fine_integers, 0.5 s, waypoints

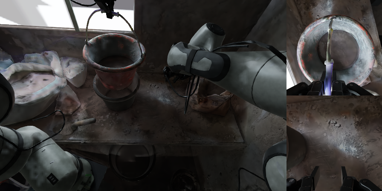R 542 -8 258, 14 25 -96, 30 -93 -20, 41. L 499 278 564, 7 0 -100, -100 0 -7, 13. Camera -8 1 847, 56 14 -82, 30 -95 5
54208,-761,25802,-28686,-4149,-2609,4145,49913,27843,56446,-21815,21841,-751,1331

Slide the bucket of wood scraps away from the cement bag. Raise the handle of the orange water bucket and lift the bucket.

54315,-704,25740,-28687,-4136,-2611,4222,49577,28153,51452,-21665,21600,-1059,14
